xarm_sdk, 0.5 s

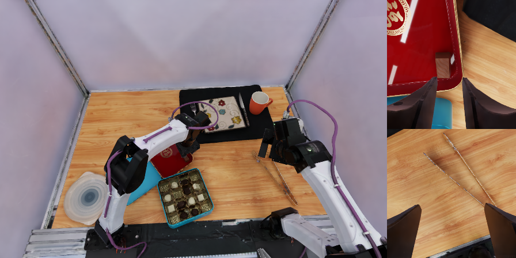R 229 -304 184, 55 -23 -80, -35 -94 3, 84. L 320 23 52, 28 14 -95, 45 -89 0, 33. Camera -99 23 874, 55 -3 -83, -5 -100 1
right.set_servo_cartesian([229.1, -303.7, 183.8, 177.8, -36.7, -19.3])
right.set_gripper_position(850)
left.set_servo_cartesian([319.9, 22.6, 52.0, 179.7, -18.3, 26.6])
left.set_gripper_position(331)

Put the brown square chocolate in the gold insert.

right.set_servo_cartesian([229.3, -303.6, 183.9, 177.8, -36.8, -19.3])
left.set_servo_cartesian([319.1, 33.1, 41.6, 181.1, -19.6, 28.9])
left.set_gripper_position(319)
